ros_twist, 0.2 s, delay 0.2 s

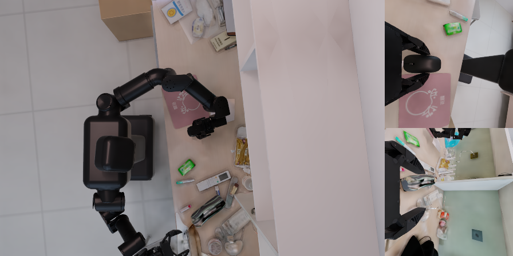R 367 -448 208, 90 36 -24, 37 -93 -3, 94. L 406 113 79, -42 -14 -90, -32 95 0, 58. Camera 415 65 2001, -2 3 -100, 100 1 -2

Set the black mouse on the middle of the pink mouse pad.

right_twist: {linear: {x: 0.000, y: 0.000, z: 0.000}, angular: {x: 0.00, y: 0.00, z: 0.00}}
right_gripper: {position: 0.094}
left_twist: {linear: {x: -0.057, y: 0.144, z: -0.028}, angular: {x: -0.04, y: -0.01, z: -0.35}}
left_gripper: {position: 0.045}
